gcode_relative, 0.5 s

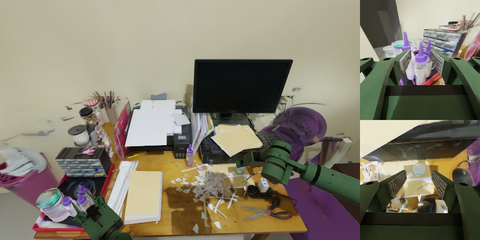R 629 -323 90, 45 -1 -89, -3 -100 0, 59. L 439 388 135, 60 77 -21, 79 -61 0, 46. Base. Camera 110 0 802, 78 0 -63, 0 -100 0

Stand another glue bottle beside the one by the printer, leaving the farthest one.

T1 G91 G1 X0.0 Y0.0 Z0.0 A0.0 B0.0 C0.0 S59.8
T2 G91 G1 X4.6 Y6.2 Z-12.6 A-0.1 B0.0 C0.1 S34.3
